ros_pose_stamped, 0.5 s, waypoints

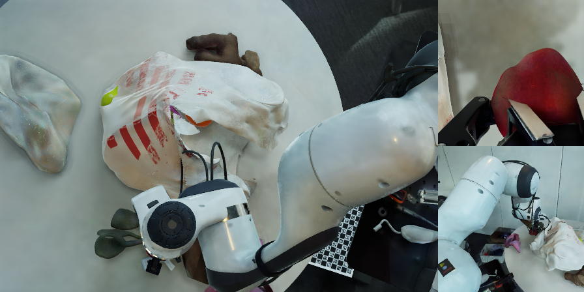R 569 445 69, 11 16 -98, -10 98 15, 52. Camera 472 361 1045, 7 -16 -98, -91 -41 0
pose: {position: {x: 0.5693, y: 0.4454, z: 0.0690}, orientation: {x: -0.048, y: 0.994, z: 0.080, w: 0.057}}
gripper: {position: 0.0520}

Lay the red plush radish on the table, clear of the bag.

pose: {position: {x: 0.5727, y: 0.4473, z: 0.0394}, orientation: {x: -0.045, y: 0.997, z: 0.054, w: 0.042}}
gripper: {position: 0.0123}
